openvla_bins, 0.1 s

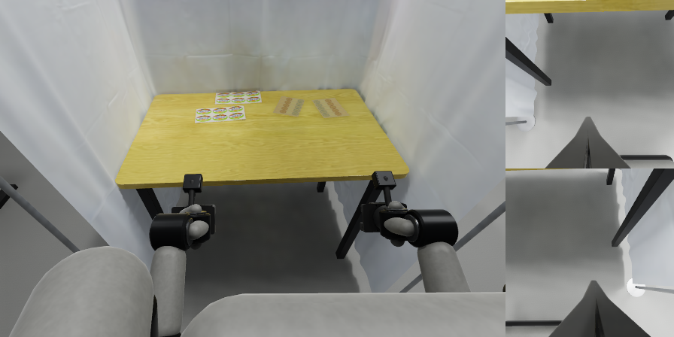R 310 122 671, 1 8 100, 100 -1 -1, 0. L -139 129 675, 1 8 100, 100 -2 -1, 0. Base. Camera 627, -1 -70 -71

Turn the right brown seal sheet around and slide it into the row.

128 124 124 128 128 128 0 128 124 124 128 128 128 0 128 128 128
